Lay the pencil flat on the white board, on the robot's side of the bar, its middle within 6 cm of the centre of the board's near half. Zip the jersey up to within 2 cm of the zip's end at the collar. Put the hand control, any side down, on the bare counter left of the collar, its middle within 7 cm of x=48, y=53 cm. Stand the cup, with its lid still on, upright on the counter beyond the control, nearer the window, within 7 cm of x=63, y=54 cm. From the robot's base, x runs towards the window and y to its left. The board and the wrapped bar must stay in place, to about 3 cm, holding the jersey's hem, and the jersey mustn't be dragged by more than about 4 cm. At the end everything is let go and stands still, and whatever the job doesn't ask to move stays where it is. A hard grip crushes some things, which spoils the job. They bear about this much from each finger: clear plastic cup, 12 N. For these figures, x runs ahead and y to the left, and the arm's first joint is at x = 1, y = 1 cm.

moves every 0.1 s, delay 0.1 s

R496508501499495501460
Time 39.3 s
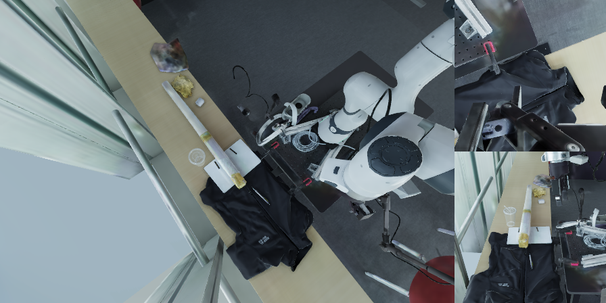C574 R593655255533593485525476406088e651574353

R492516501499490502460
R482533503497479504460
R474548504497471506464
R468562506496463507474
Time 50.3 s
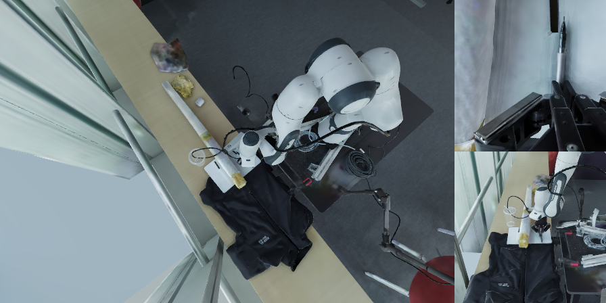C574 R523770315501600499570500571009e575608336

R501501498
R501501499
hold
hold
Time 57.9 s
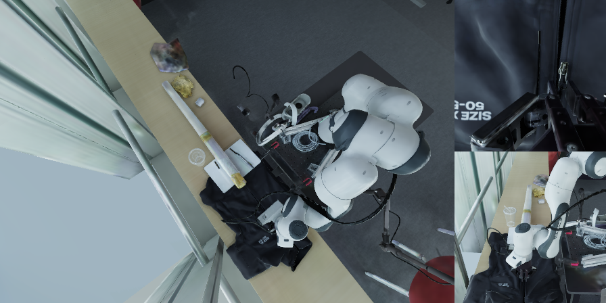C574 R564770224501600500577500564017e598616290

R524499462
R524499462
R524499463
R525499463
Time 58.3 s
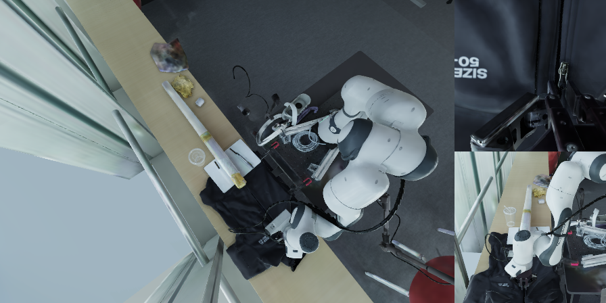C574 R573769214501600500577500564017e603618285

R525498462
R525497462
R524496463
R524496465
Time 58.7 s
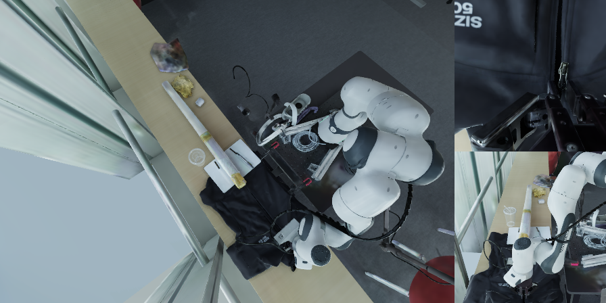C574 R582768204500600500577500564017e607620282

R522496469
R520497471
R518498474
R517498475
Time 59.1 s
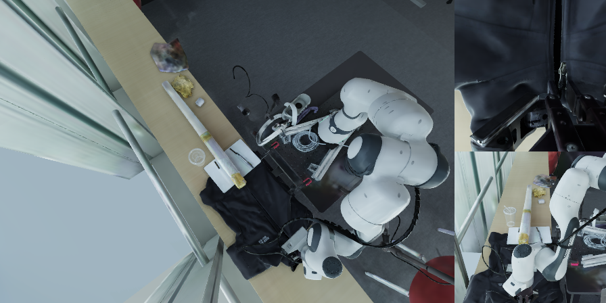C574 R589767195500600500577500564017e612622279

R515499478
R513499481
R507500487
R502501492
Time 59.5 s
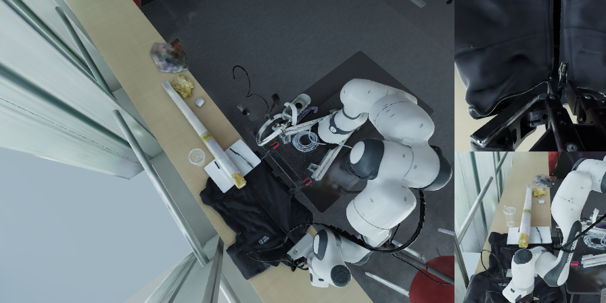C574 R595766190500600500577500564017e614624277

R499501495
R497502497
R498501498
hold
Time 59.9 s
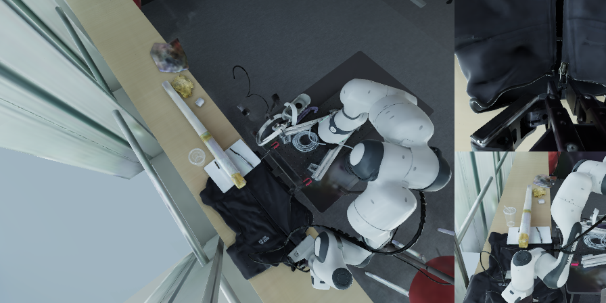C574 R595766188500600500577500564017e615625276

hold
hold
hold
hold
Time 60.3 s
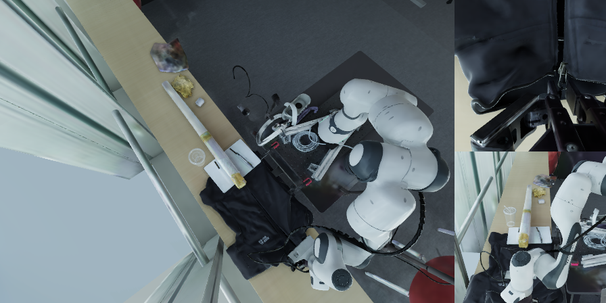C574 R595766188500600501578499563017e615626276

hold
hold
R499500501500500500540
R499500501500500500540
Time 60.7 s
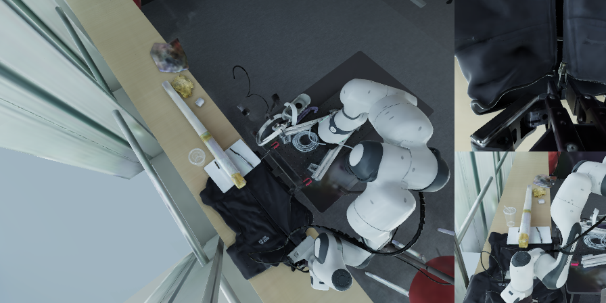C574 R595766188501600501578499562017e615626276

R499500501500500500540
R499500501500499500533
R499500501500499500525
R499500501500499500515
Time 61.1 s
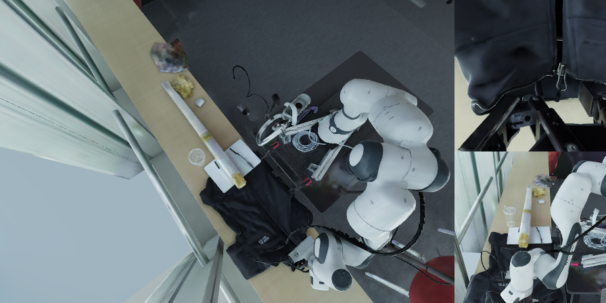C574 R595766188501600501579499562050e615626276

R499500501500499500506
hold
hold
hold
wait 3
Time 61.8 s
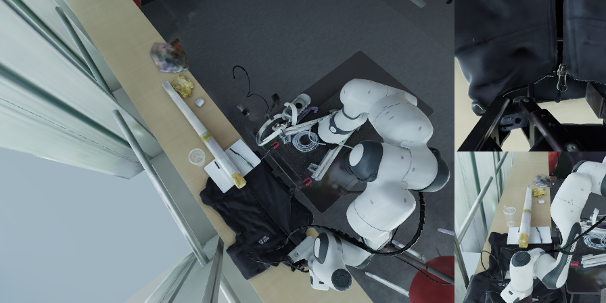C574 R595766188500600501578499562061e615626276

hold
R501489502502502500500
R501478504504505500500
R499457513509511499500
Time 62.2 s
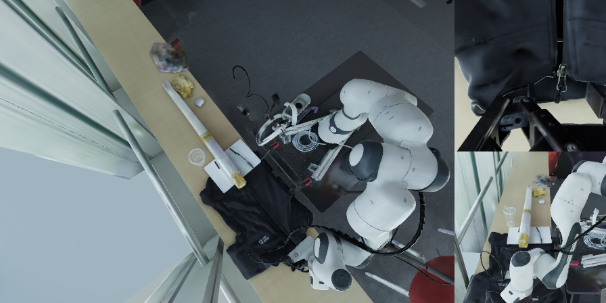C574 R595766188501600502578499562061e615625276

R497438522512517499500
R490437543515520499500
R484443563517522499500
R480455581518523499500
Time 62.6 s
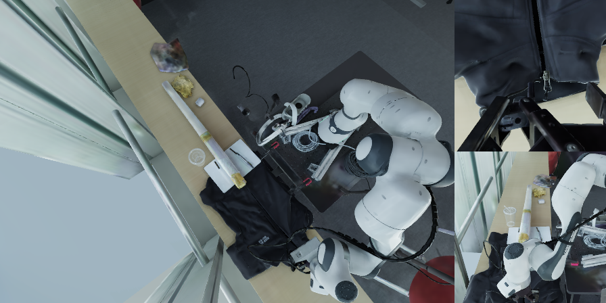C574 R592753195504599514586490551061e615618280

R479464591518524499500
R480467595518524499500
R481466595517524499500
R483465593517523499500
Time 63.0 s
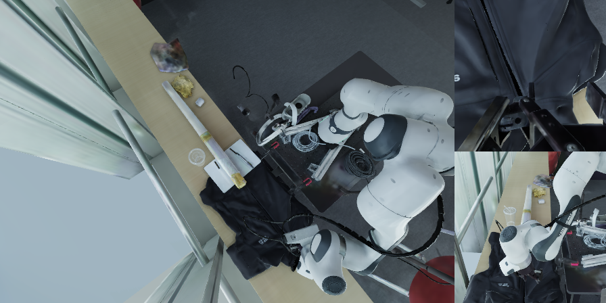C574 R583742222511594534595480525061e614606288

R484464591517523499500
R485465591517523500500
R486467590517524500500
R488471591517524500500
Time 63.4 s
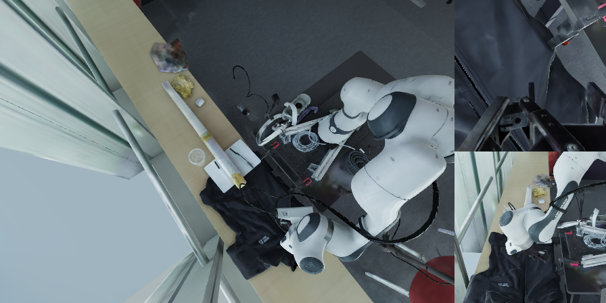C574 R577734246520586546597476504061e612600295

R490475591517524500500
R493480591517524500500
R495483591517524501500
R497488591518523501500
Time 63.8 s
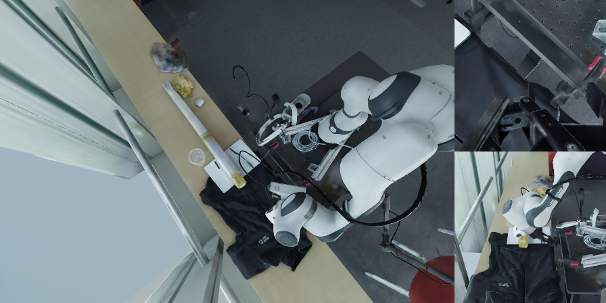C574 R572728273534576555594475477061e609595302

R499491592518523501500
R500495592519522501500
R501498593519521502500
R502501592519520502500
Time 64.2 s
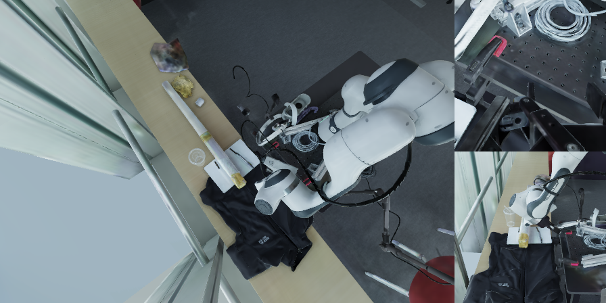C574 R571727301549565558585478452061e604594307

R503504591520520502500
R503506591520520501500
R503508591521520501500
R502510584518516501500
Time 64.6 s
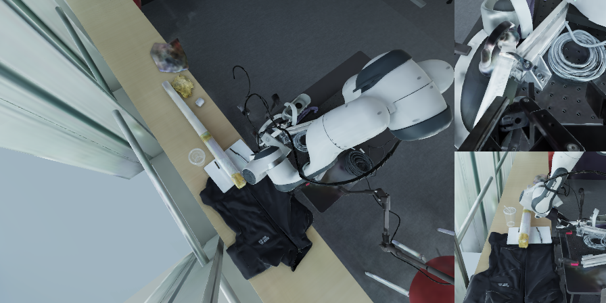C574 R572728329563554557572487432061e599595311

R501511578516513501500
R500512564511507502500
R499514554507503503500
R498513540505500503500
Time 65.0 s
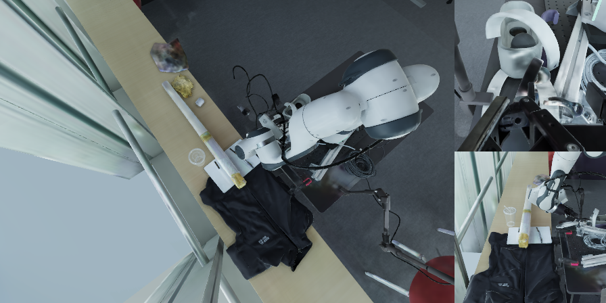C574 R573730352572545553561495421061e591599314

R498511530503498503500
R497507519502498503500
R496505511501497503500
R496504507501497503500
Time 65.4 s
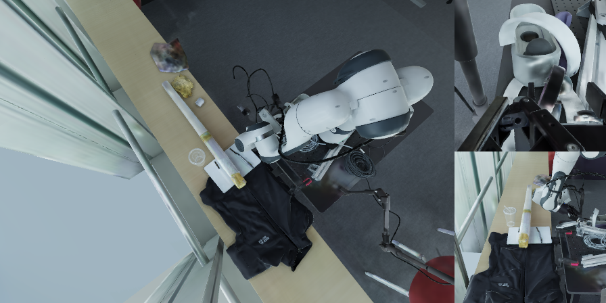C574 R573733360572544553560498420061e589601315

R496503506501498502500
R496503506501498502500
R496503506501498502500
R497503505
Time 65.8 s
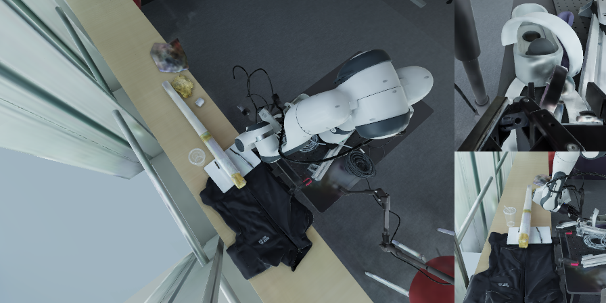C574 R573733360571544554561498421061e589601315

R499502503
hold
hold
hold
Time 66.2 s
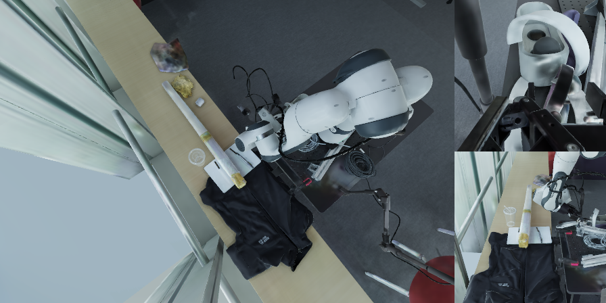C574 R572734362570545555562499422061e588601316

hold
hold
hold
hold
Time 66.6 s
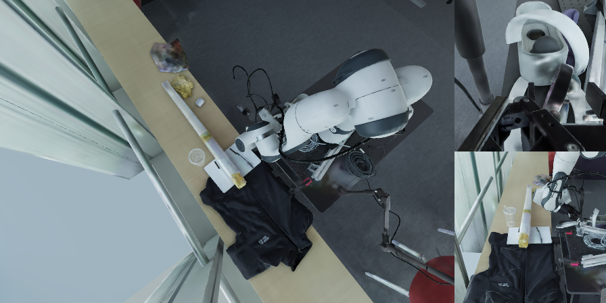C574 R573734361570545555562500422061e588601316

hold
R506503505
R512507511
R516510515
R518511516
R516509514
R513508511
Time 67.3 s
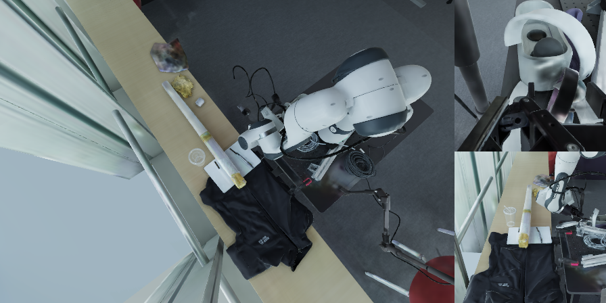C574 R577737365570545555562499422061e588601317

R508505507
R504503504
R501501503500500500460
R500501502500500500460
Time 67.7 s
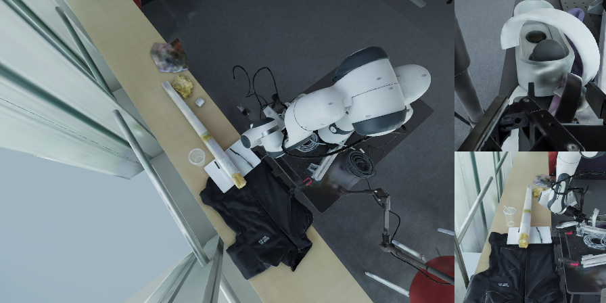C574 R579738367570545555562499421059e587601317

R500500502500500500460
R500500502500500500460
R500500502500500500463
R500500502500500500473
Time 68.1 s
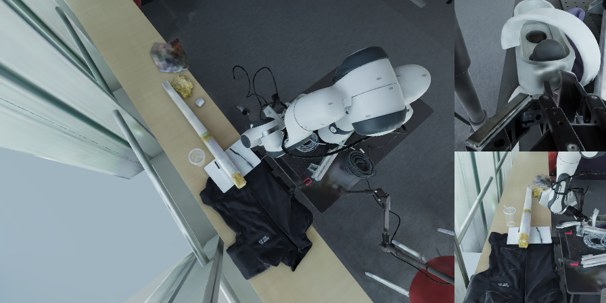C574 R579738367570545555562499421023e587601317

R500500501500499500482
R500500500500499500483
R500500500500499500483
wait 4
R495496500502500502490
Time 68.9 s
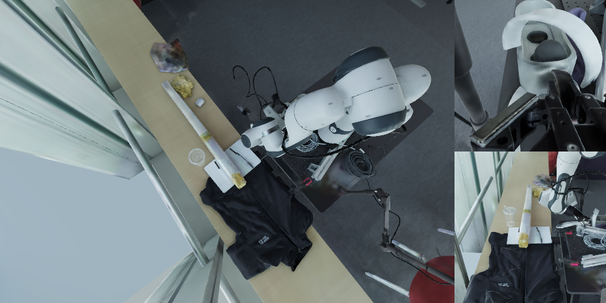C574 R579738367570545555562499422017e588601317

R491492501504500504490
R487487501507500506490
R485481501510501508490
R485472499513501510490
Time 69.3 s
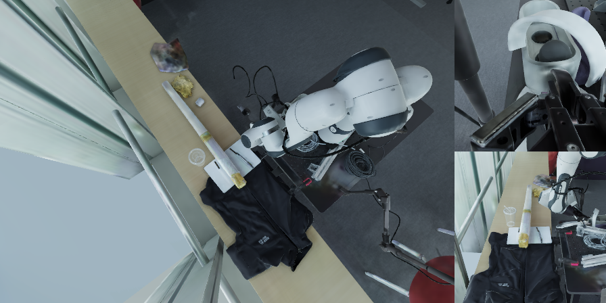C574 R577737368568546558563505422017e589601316

R487465498515501512490
R491459496516501513490
R495455495517502514490
R502455488514502511490
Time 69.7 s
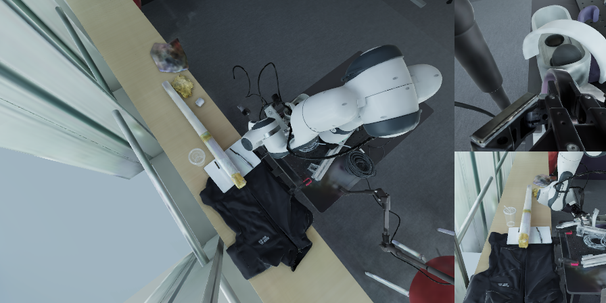C574 R572730369561545566561526426017e594596316

R508457483510502508490
R510464482507502505490
R509469484505502504490
R507477490503503502490
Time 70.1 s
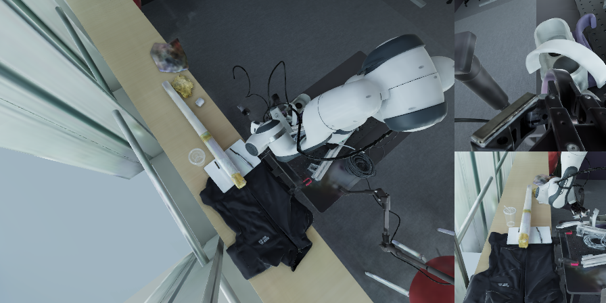C574 R573722365558544569559535428017e600591317

R505483496502503501490
R504486499502502500490
R503488500502502500490
R503488500502502500490
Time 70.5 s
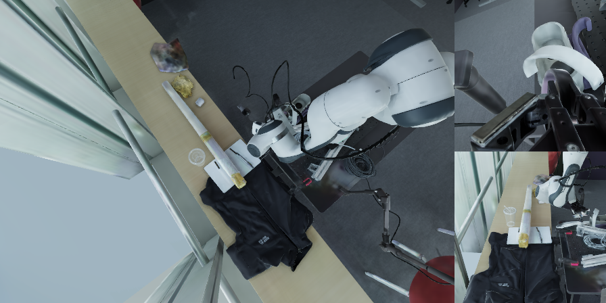C574 R574720363557545569559537428017e602589318

R502488499502502500490
R501490499
R500493499
R499496499
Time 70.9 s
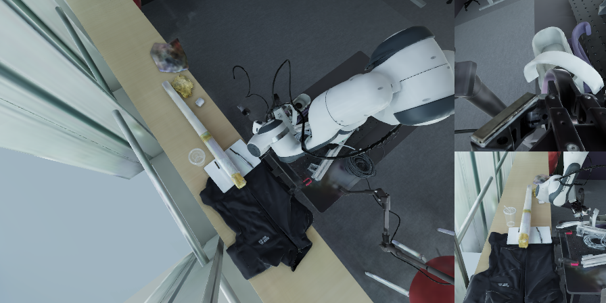C574 R575718363558543569558538427017e603588319

hold
hold
hold
hold
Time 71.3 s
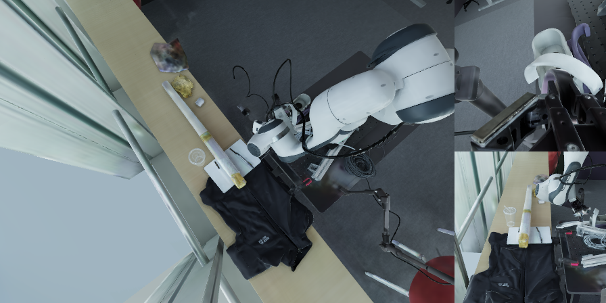C574 R575717363558544569557538427017e604588320

R501500490500502500490
R502500479499503500490
R505498455498507499490
R507497434496510499490
R507496416495513499490
R507496408494514500490
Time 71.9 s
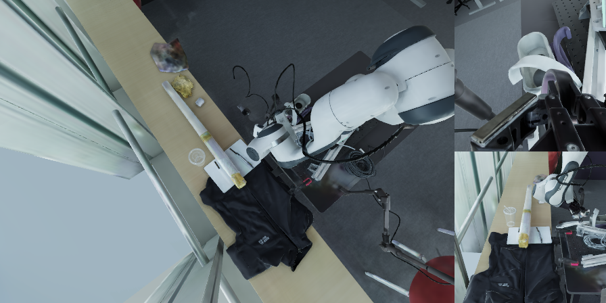C574 R577716352563545564552536423017e604588318

R508497405494515499490
R509499405494515499490
R511503406495515499490
R512507407495515498490
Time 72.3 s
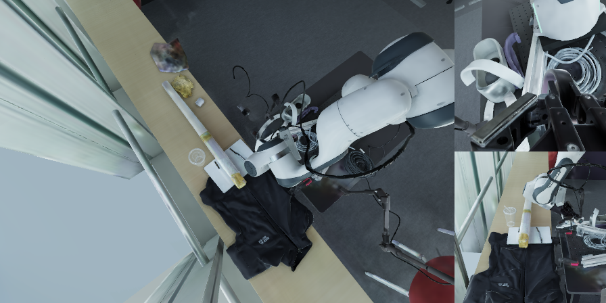C574 R580713324571549550540531414017e606589315

R515512407495515498490
R516515407496515497490
R518519408496515497490
R520522408496515497490
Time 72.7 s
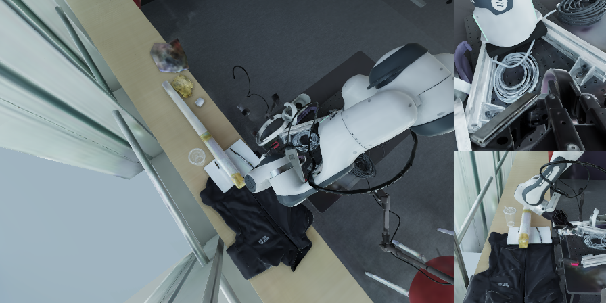C574 R586713297578552536527525407017e606591311

R522525409495515497490
R524528409495516498490
R524531409495516498490
R524534409495516499490
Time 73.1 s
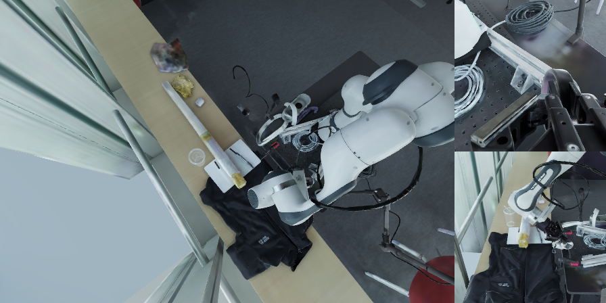C574 R594716271583551521513519403017e605595305

R524535409495516499490
R524536409495516500490
R524536408495516500490
R524536408495516499490
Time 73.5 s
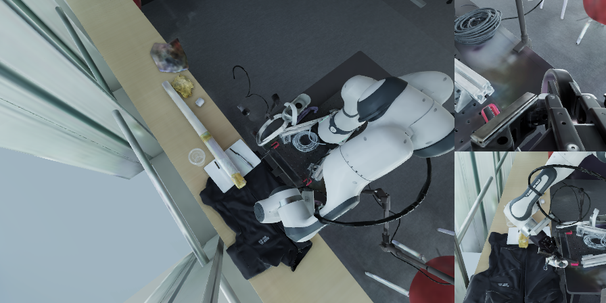C574 R603723242586552503496512401017e604601298

R524536408495516499490
R524536408495517499490
R524537408495517499490
R524537408496517499490
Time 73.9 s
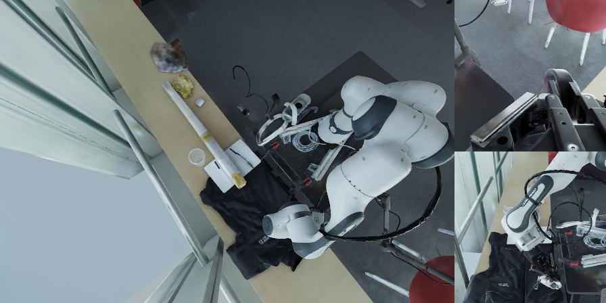C574 R611728219585551489484506402017e605607292

R524539409496517499490
R524540410496517499490
R522547420497514499490
R520553431498511499490
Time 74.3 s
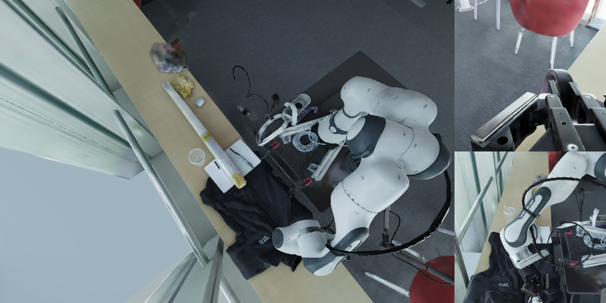C574 R619734194583550474470501405017e606616285

R516559444499508499490
R513562453500506499490
R508560463500505499490
R506556470500505499490
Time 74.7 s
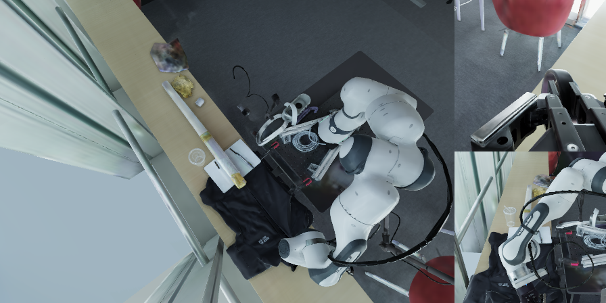C574 R625744180582549470466500406017e607628278

R503548478500505499490
R501541484500505499490
R499531488501504499490
R499524490501504499490
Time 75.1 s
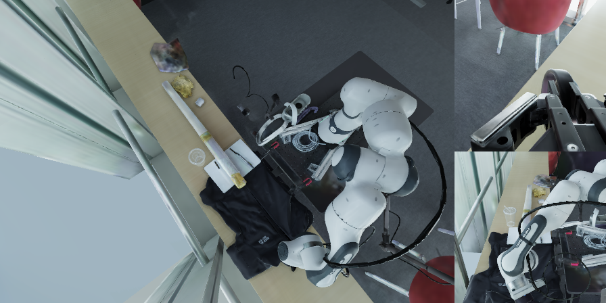C574 R627754176582549470465500406017e607638275

R500520492501504499490
R501518494501504499490
R502518496501504499490
R502518497501503499490
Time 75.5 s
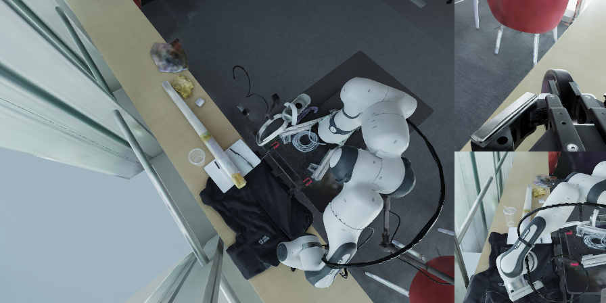C574 R626755174582548469465500406017e607641275

R502517497501503500490
R501513497
R501507497
R500501498
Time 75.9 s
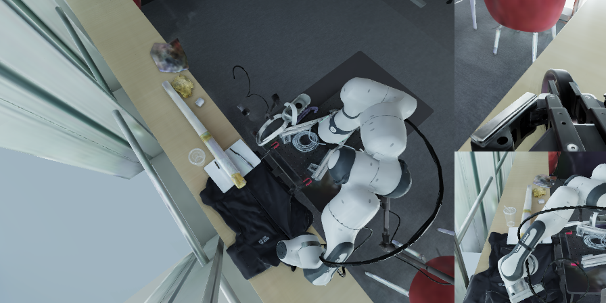C574 R627759174581548467462501407017e607643274

R499498499
R499498500
R499498501
R500499502
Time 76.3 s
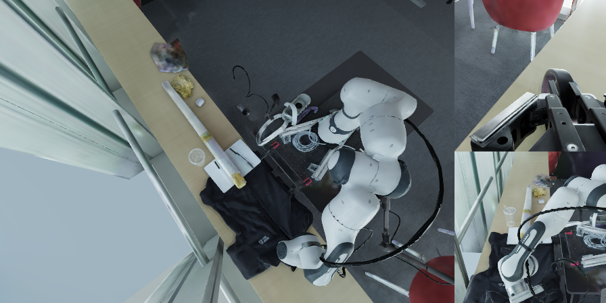C574 R626760173581549467462500408017e607644274

R500499502
R500499502
R500499502
R500499502
R500499502
R500499502500500500527
R500499502500500500527
R500499502500500500527
R500499502500500500524
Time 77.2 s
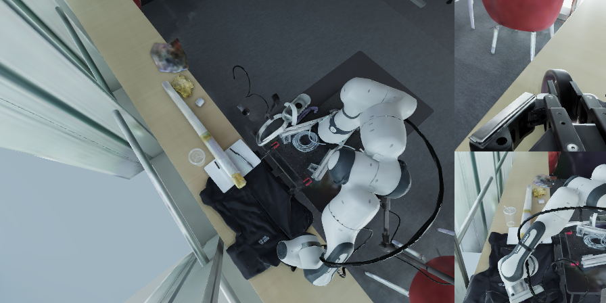C574 R626760173581549467462500408025e607644274

R500499502500500500515
R500499502500500500506
R500499503
R500500503
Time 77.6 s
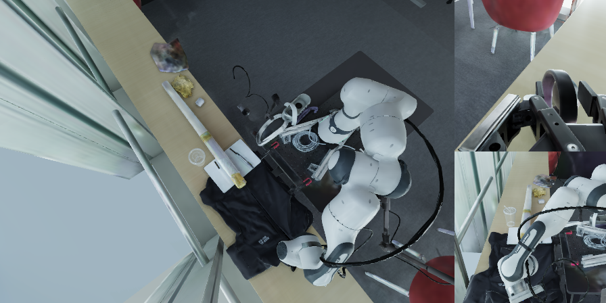C574 R626759173581549467462500408044e607643274

R500500503
hold
hold
hold
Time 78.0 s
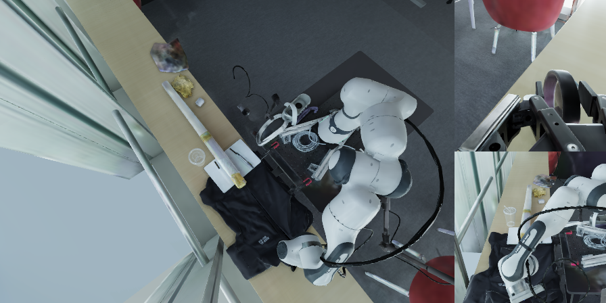C574 R627759173581549467462501407044e607643274

hold
R490495503
R482490506
R467481517499497500540
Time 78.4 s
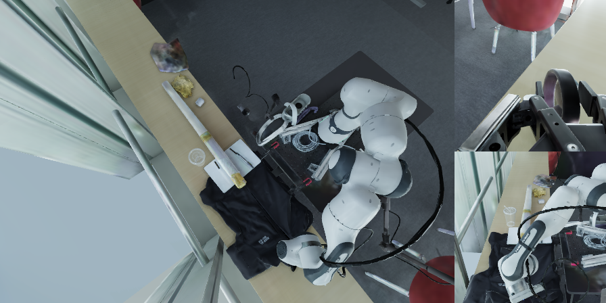C574 R625759174581549467462501408044e607642275

R457474527499494500540
R451472548499483502540
R449473563499474503531
R451476573498467504522
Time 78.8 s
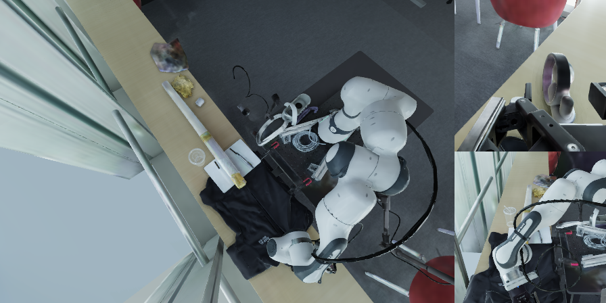C574 R612753182582550472468499405071e602638278

R452479574498464505513
R452482572498463506500
R452484571498462506500
R451485570499462506500
